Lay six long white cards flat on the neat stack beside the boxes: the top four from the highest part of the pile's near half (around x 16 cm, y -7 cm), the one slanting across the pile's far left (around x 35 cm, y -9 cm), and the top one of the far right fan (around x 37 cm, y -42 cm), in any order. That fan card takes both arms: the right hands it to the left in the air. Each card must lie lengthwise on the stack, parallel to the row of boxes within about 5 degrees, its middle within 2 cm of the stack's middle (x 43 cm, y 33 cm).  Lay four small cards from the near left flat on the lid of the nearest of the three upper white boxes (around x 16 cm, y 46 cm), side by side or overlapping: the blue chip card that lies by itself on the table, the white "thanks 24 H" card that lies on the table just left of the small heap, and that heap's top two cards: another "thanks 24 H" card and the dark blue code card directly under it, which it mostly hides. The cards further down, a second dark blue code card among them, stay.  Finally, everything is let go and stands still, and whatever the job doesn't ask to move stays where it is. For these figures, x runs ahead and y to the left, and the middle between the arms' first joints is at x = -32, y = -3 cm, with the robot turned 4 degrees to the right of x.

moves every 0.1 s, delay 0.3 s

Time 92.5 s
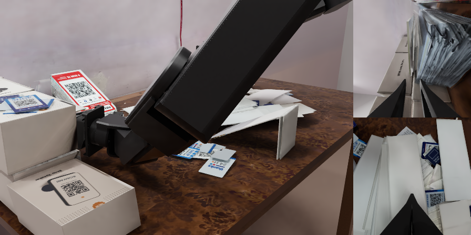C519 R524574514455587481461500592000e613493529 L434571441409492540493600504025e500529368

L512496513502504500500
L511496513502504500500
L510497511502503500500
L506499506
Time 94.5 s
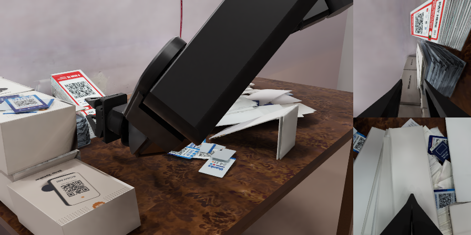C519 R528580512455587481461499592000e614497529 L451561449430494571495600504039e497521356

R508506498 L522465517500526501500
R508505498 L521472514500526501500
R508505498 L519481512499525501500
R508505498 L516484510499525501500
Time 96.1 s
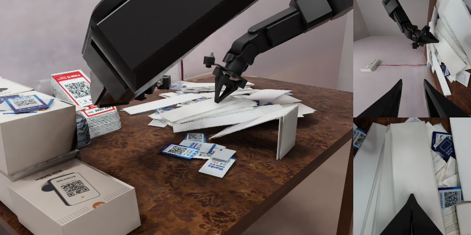C519 R529581510453586481461499592000e616498529 L488546465556500583500600500039e485507363

R504504500 L489499501
R504504500 L490498501
R504504500 L494498501
R504504500 L496499500
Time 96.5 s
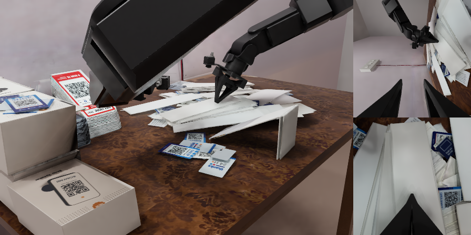C519 R529581510453586481461499592000e616498529 L487546465555500584500600500039e485507364

R504504500 L497500500
R504504500 L498500500
R503504500
R504504500
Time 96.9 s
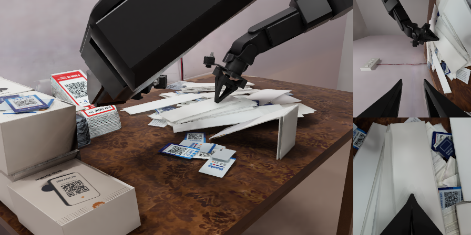C519 R529581510453586481461499592000e616498529 L486546466554500584500600500039e484507364

R504504500
R504503495500502499500
R504502491500505499500
R505502487499507500500
R505502483498508500500
R505502481497507500500
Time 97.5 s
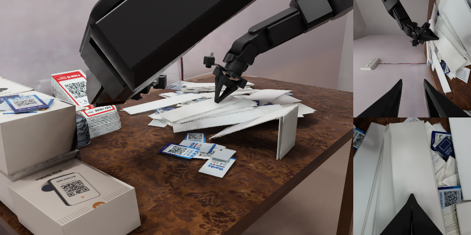C519 R530581510453587484465498593000e617499528 L486545466554500584499600500039e484507364

R504502481497505500500
R503502486497502499500
R502502491
R500502496
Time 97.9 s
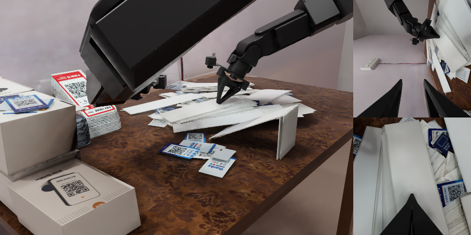C519 R531581507451586490475497597000e620501528 L486545466554500584499600500039e484507364

R500502496
R500502497
R500502497
R500502497
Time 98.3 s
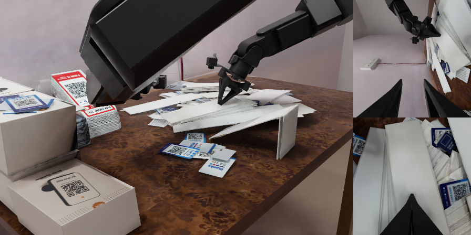C519 R531581506451586489475499597000e621502528 L486545466554500584500600500039e484507364

R500502497
R500502497
R500502497
R500502497
R500502497
R500502497
R500495497
R500489497
R499478498
R495467501
R482464511500502505540
R471465522501504506540
R454471545502508507537
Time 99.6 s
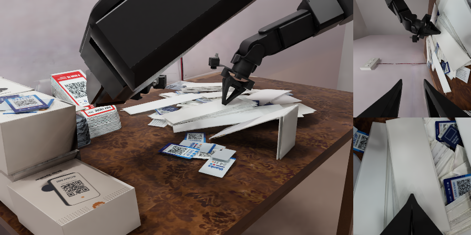C519 R536580503456589487475502597000e622501528 L486545466554500584500600500039e484507364

R444480561502511507516
R438486569502514506505e458498491
R440487572501515506500e453498488
R444487571501515506500
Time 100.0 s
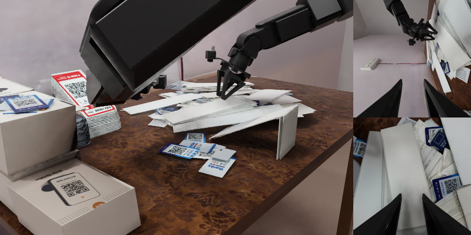C519 R528577514453588489481502598043e618499528 L486545466554500584500600500039e484507364

R449488569502514505500
R459489555502512505500
R470494541502510504500
R484502523501507503500
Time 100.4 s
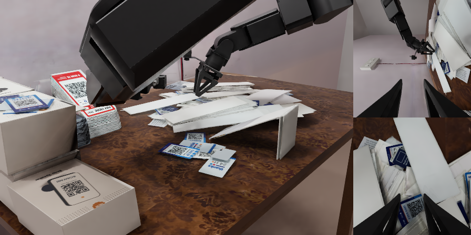C519 R511580534450586495494503600044e602500522 L486545466554500584500600500039e484507364

R492505514502505502500
R495502505501502502500
R497502501
R495501495
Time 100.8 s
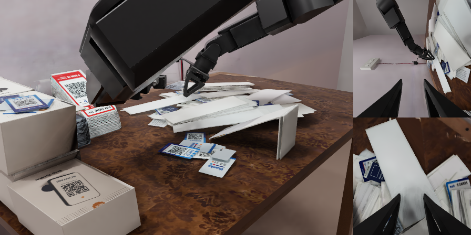C519 R506584543447585500503502600044e589499516 L486545466554500584500600500039e484507364

R497504494
R497504493
R497504493
R498503493
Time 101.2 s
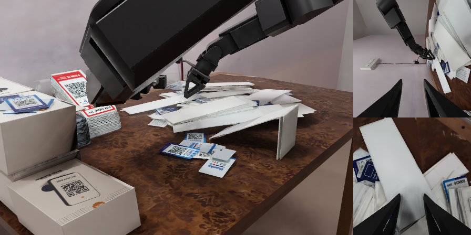C519 R506585544446584501504501600044e588500515 L486545466554500584500600500039e484507364

R498503493
R498503493
R498504493
R498504494
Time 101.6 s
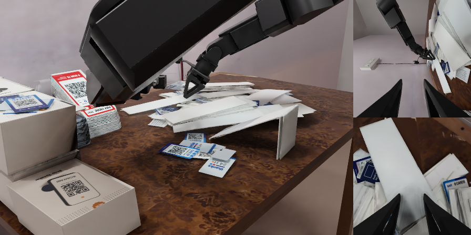C519 R506585544446584501504501600044e588500515 L486545466554500584500600500039e484507364

R498503493
R499504494
R498503493
R499503495
R499503495
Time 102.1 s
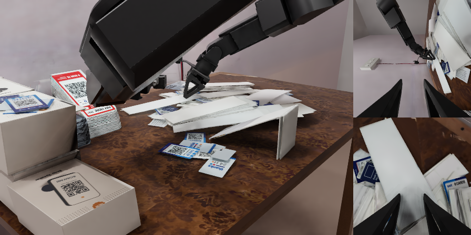C519 R506585544445584501504501600044e589500515 L486545466554500584500600500039e484507364

R499503495
R499503495
R499503495
R498503494
R499503495
R499503495
R501503493500503500500
R503503491500507500500
R505503484497508501500
R505503481497508501500
R504503479497508501500
R503503477497508501500
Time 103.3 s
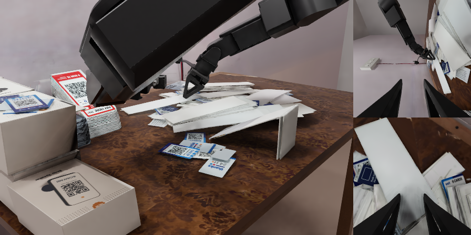C519 R507585543446584508513499599044e593502517 L486545466554500584500600500039e484507364

R502503477497509501500
R502503477497509501500
R502504478497507501500
R501504480497505500500
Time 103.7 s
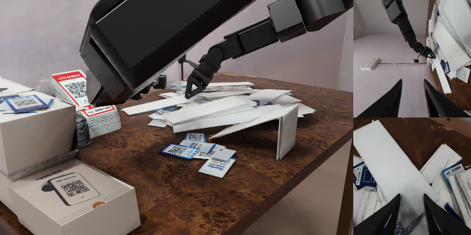C519 R509585540448583517529498596044e600506519 L486545466554500584500600500039e484507364

R501504486497503500500
R500505489497500500500
R500499491
R500493493
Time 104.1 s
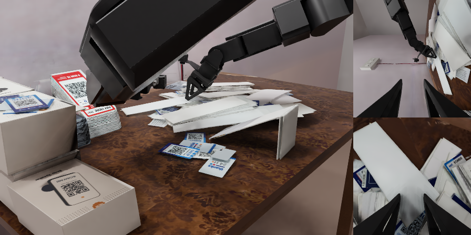C519 R509584536449583521537499593044e602509518 L486545466554500584500600500039e484507364

R500484495
R498475499
R494474502499494503540
R489474504499488505540e505489509
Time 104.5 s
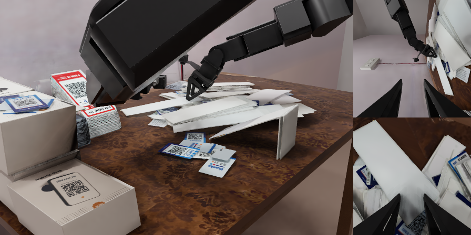C519 R511584533451585519536500593044e604509519 L486545466554500584500600500039e484507364

R490479510500484504540e501486508
R489480517500483505522
R491481525501485504511
R492482528502486503500
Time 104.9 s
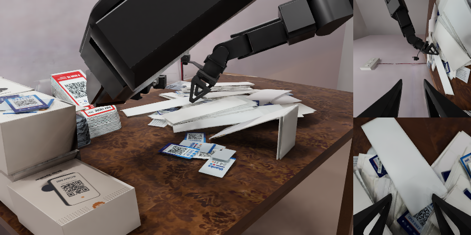C519 R513583527449586504517505598088e606507521 L486545466554500584500600500039e484507364

R490483524503490503500
R488483520503494503500
R485481510502496504500
R484481509502500504500
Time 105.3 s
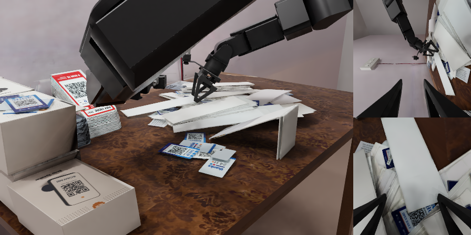C519 R514583532448585492495507600099e604504522 L486545466554500584500600500039e484507364

R484481508502501504500
R485481507501500503500
R485481506501500503500
R484480507502501504500
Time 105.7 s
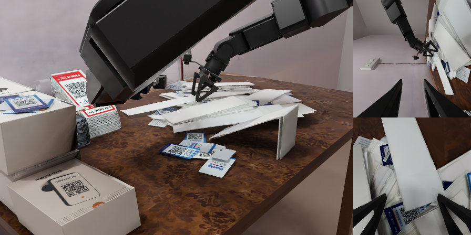C519 R514584532448585490491507599099e602502522 L486545466554500584500600500039e484507364

R486483505501500504500
R492489501
R496495500
R499498501
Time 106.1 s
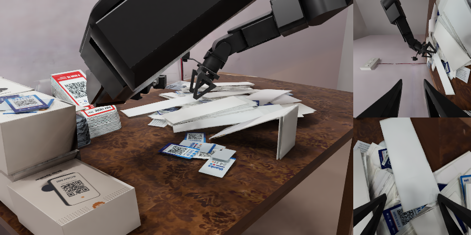C519 R512580534446584491491505599099e601501522 L486545466554500584500600500039e484507364

R499498501
R499498501
R499498501
R499498501
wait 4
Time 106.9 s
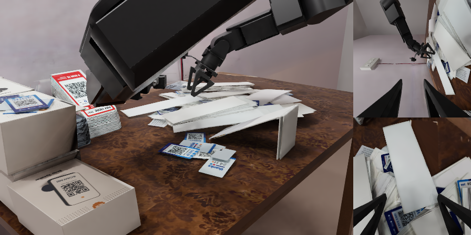C519 R510579534446583490491505599099e601500522 L486545466554500584500600500039e484507364

hold
R497502503502499500500
R492503506504497501500
R491505508505497500500
R493506506504498499500
R499507505503499498500
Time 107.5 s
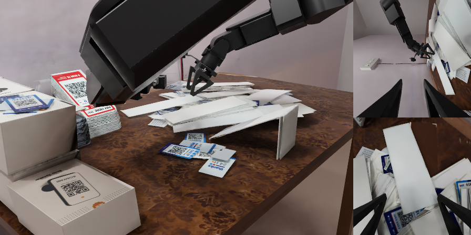C519 R509579535444582491489504599099e599500522 L486545466554500584500600500039e484507364

R503507504
R503508502
R501511500
R500514499
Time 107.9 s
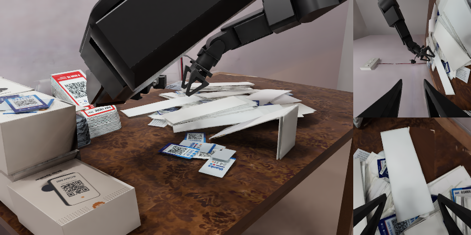C519 R506579537444582492488501599099e594499519 L486545466554500584500600500039e484507364

R501516498
R502516499
R504517500
R505514500
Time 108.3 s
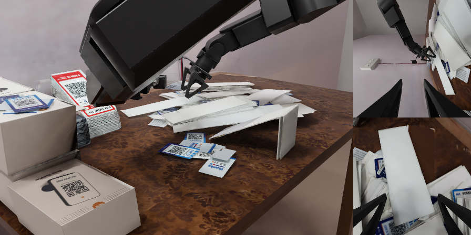C519 R505582536443582492487500599099e591499517 L486545466554500584500600500039e484507364

R505510499
R506508499
R506508498
R506508498
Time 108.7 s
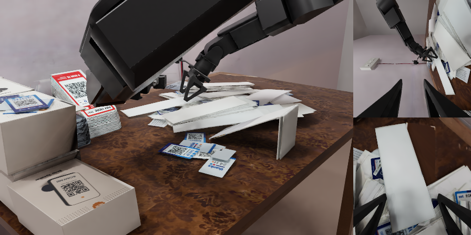C519 R504583537443582493488500599099e588499515 L486545466554500584500600500039e484507364

R505507498
R504506498
R503505498
R503504498
R502504498
R501503498
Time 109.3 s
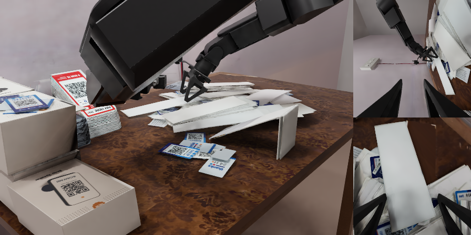C519 R505584537444583493487499599099e588500515 L486545466554500584500600500039e484507364

hold
hold
hold
hold
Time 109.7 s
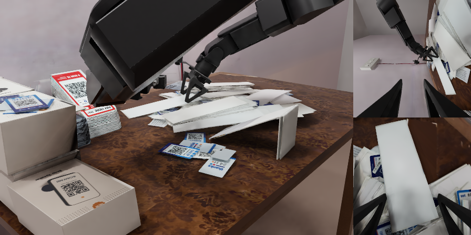C519 R505585537444583493487500599099e589500515 L486545466554500584500600500039e484507364

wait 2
R502502498
R502502497
R502504496
R503506498
R503506499
R504506501
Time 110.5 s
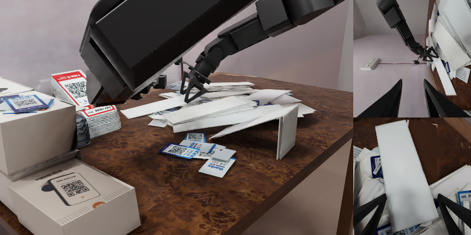C519 R505585536443582493487499599099e589500515 L486545466554500584500600500039e484507364

R504506501
R504505501
R504505500
R504505500
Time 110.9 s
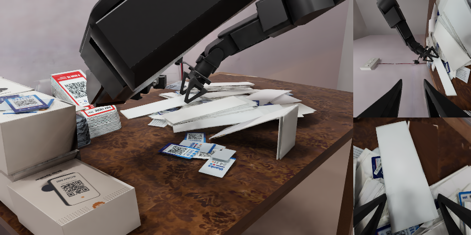C519 R505585536443582493487500599099e589500515 L486545466554500584500600500039e484507364

R504505500
R504505500
R504505500
R504505500
R504505500
R504505500
R504505500
R503503500
R503501500
R502498500
R500496498
R501496498
R501496497
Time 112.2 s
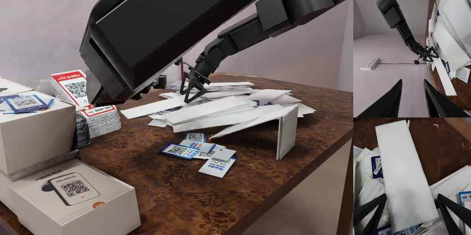C519 R505585536444583494487499599099e589500515 L486545466554500584500600500039e484507364

R501496498
R500497499
R499499500
R499502501
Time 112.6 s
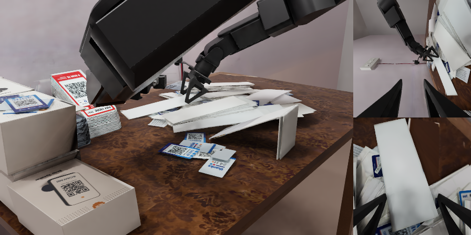C519 R505584535445583494486499599099e590500516 L486545466554500584500600500039e484507364

R499504501
R499505502
R500505501
R501504501
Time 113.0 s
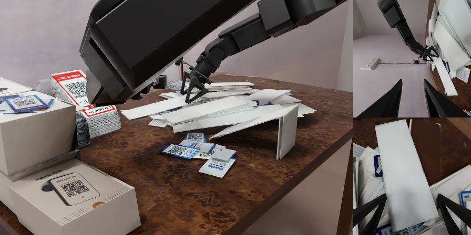C519 R505585535444582492486500599099e590500516 L486545466554500584500600500039e484507364

R502504501
R502504501
R502504501
R502504501
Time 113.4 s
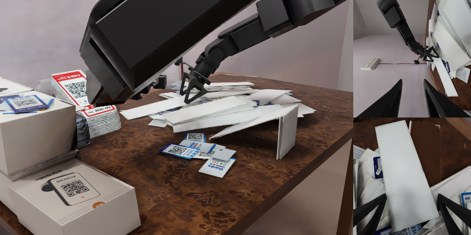C519 R505585535443582492486500599099e590501516 L486545466554500584500600500039e484507364

R502504501
R503504501
R502504501
R503504501
R502504501
R502504501
R503504501
R506503496
R509503491500502499500
R513503486498502500500
R514503483498502500500
R512503482498501500500
R512504480497501500500
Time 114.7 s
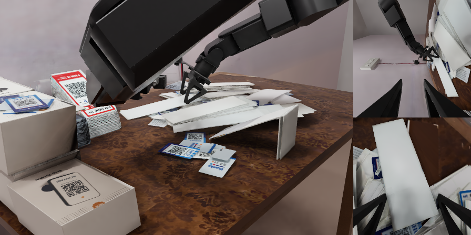C519 R506584534444583497491497600099e595502518 L486545466554500584500600500039e484507364

R502495490498501502500
R498494493498499502500
R496489497
R496483497
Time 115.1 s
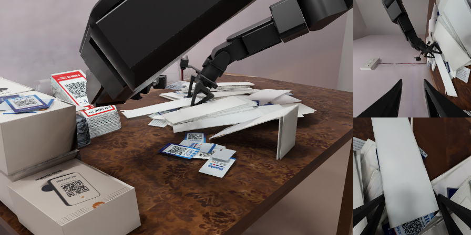C519 R511587529445584497492498600099e601505520 L486545466554500584500600500039e484507364

R496475499
R495468502499500503500
R496471504500495504500
R496475504500489504500
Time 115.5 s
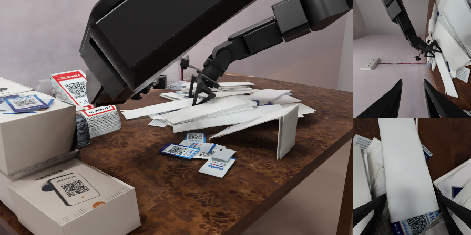C519 R512585527447585496491500600099e603504521 L486545466554500584500600500039e484507364

R498481508501486503500
R501487514502486502500
R503492516502490500500
R500492514502493500500
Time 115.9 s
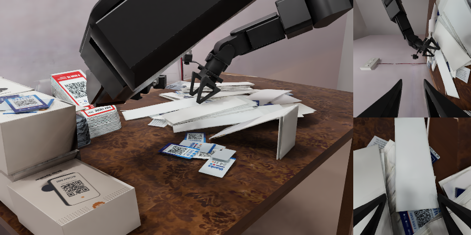C519 R513581523447583485476503597099e605502523 L486545466554500584500600500039e484507364

R492488508501496502500
R491488507
R492488507e500498501
R492488506
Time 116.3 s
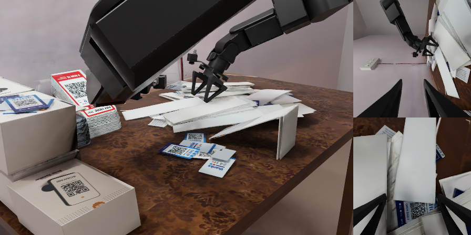C519 R517582526450584479464503593099e603499524 L486545466554500584500600500039e484507364

R490488506500502503500
R492490503
R494492502
R495493501
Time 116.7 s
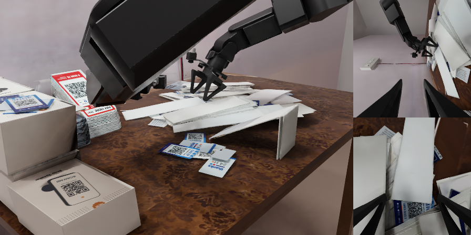C519 R516581527450584480464501593099e602499523 L486545466554500584500600500039e484507364

R495494501
R496495500
R497496501
R499497501
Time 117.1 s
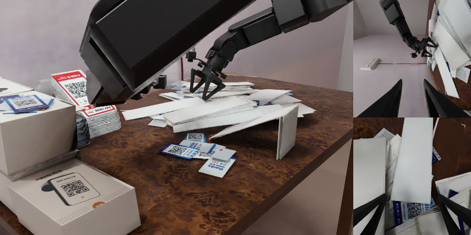C519 R515580527449584479465502594099e602499523 L486545466554500584500600500039e484507364

R499498501
hold
hold
R495500498500503500500
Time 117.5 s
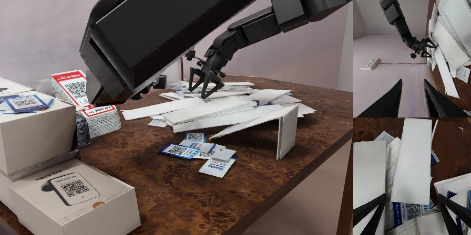C519 R515579528449583480465501594099e602498523 L486545466554500584500600500039e484507364

R489501496499507499500
R486501489497506500500
R486503484496504500500
R494505489497503499500
R502508494
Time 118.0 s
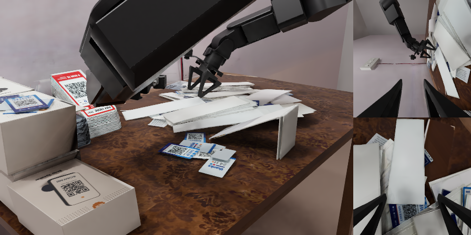C519 R511578529447584484472501596099e601499523 L486545466554500584500600500039e484507364

R505513496
R505517496
R505520496
R505522495
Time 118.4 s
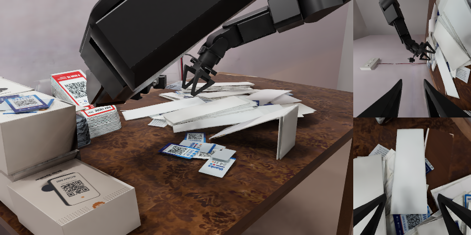C519 R508577527447583484474502597099e599499521 L486545466554500584500600500039e484507364

R506521496
R507521497
R508518497
R508515497
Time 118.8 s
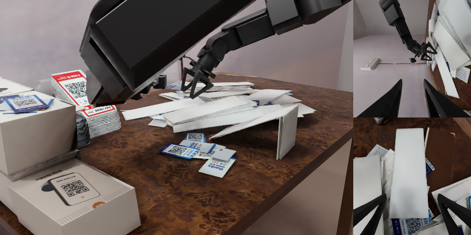C519 R507580527446582484475503597099e597500520 L486545466554500584500600500039e484507364

R507513495
R507513495
R507512495
R507512495
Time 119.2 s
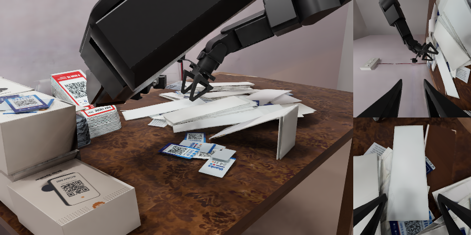C519 R507581527446583484475503597099e596501519 L486545466554500584500600500039e484507364

R506510496
R503506498
hold
hold
hold
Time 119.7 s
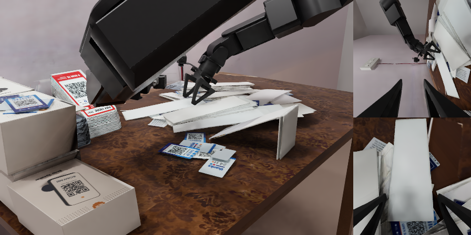C519 R509584526448584483475504597099e596502519 L486545466554500584500600500039e484507364

hold
R500501500
R500502500
R501503500
R501504500
R501503499
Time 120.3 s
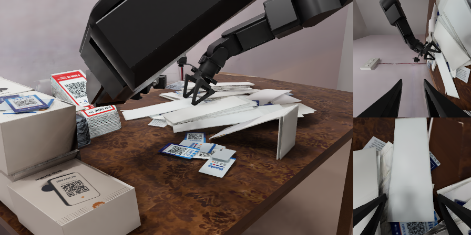C519 R509584526448584483475504597099e596502519 L486545466554500584500600500039e484507364

R501503499
R500502498
R500501499
hold
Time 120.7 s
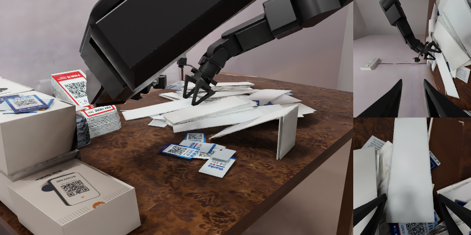C519 R509585526448584483475504597099e595502518 L486545466554500584500600500039e484507364

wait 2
R501501500500500500475
R501500500500500500475
R500500500500500500485
R500500500500500501487
R500500500500500501487
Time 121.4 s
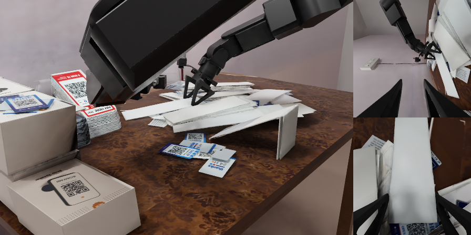C519 R509585526448584483475504597087e595502518 L486545466554500584500600500039e484507364

R501500500500500500487
hold
hold
hold
